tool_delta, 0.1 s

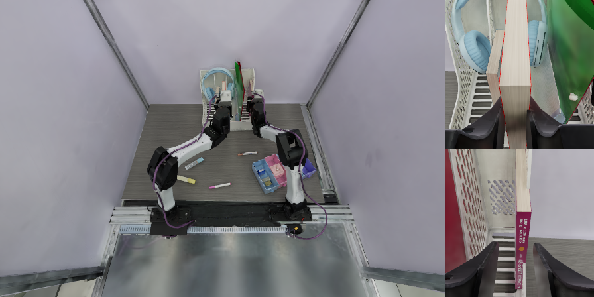R 155 770 780, -2 -2 100, 100 -1 2, 33. L -12 661 645, 1 1 100, 100 -1 -1, 15. Camera 966, -3 86 50, 100 3 0

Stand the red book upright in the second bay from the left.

R503499500500501500499 L509496507502502499485
